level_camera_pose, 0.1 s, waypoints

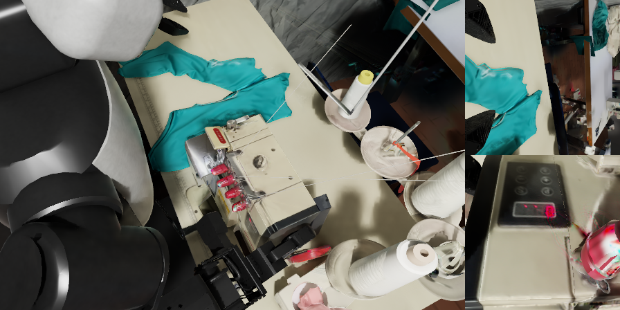R 148 729 216, 67 54 51, 50 -84 22, 91. L -124 657 833, 82 57 7, 11 -4 -99, 92. Camera 834, 0 86 51, 100 0 0
R537682304567554551550416522091 L469664458582557507511496401092

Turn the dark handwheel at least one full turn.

R536684304571547552544412519090
